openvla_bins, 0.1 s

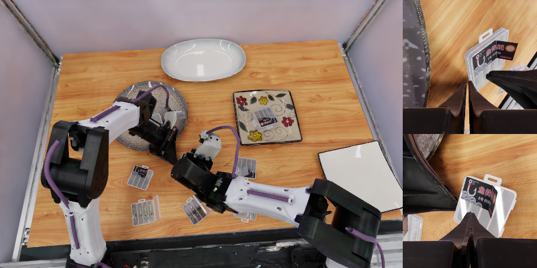R -48 102 793, -28 -36 89, 89 24 38, 0. L -84 87 817, 67 49 56, 61 6 -79, 0. Camera 795, 0 -40 -91

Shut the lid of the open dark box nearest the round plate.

128 128 129 128 128 128 0 128 126 125 129 129 128 0
